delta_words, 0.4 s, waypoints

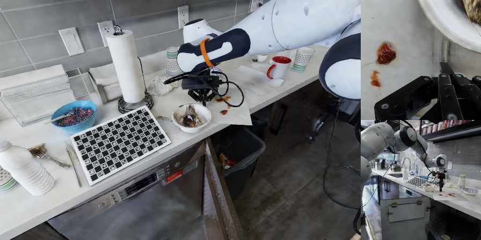R 82 509 681, 14 99 -3, -97 14 19, 2. Camera 530, -3 65 76, 100 5 0

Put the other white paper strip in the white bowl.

R right 35 up 59 away 55 ccw 10 close 2
